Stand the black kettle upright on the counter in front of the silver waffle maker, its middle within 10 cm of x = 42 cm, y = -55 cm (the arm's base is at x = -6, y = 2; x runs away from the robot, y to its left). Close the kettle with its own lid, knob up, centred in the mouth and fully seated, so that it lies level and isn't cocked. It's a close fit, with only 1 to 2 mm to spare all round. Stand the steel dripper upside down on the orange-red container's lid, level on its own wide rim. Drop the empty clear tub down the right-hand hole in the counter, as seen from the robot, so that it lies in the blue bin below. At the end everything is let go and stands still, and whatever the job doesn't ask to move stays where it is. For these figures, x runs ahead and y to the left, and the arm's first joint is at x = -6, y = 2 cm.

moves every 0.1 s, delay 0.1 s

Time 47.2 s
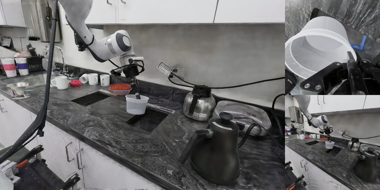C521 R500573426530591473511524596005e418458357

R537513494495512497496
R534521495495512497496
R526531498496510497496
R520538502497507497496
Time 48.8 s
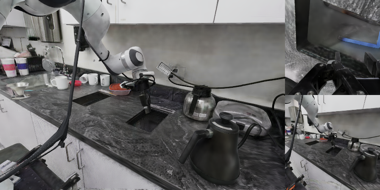C521 R513590422527589463527530592046e427471368

hold
R500498499
R501497498
R501498498
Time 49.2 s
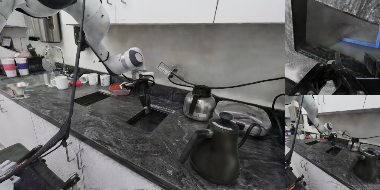C521 R513590423527589463527530591046e427472369

R501498498
R500498498
R495486504500499500519
R491473510500499501519
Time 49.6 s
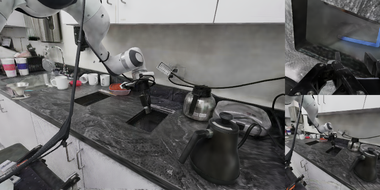C521 R513590423528588462527530591047e427472369

R484456517500500501517
R478442520499500501507
R480454515
R483471508
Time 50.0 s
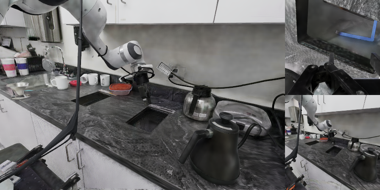C521 R512579428530588463527529592065e424470368

R489489500500500504500
R492499496499501504500
R493501495499501504500
R493501497500500504500
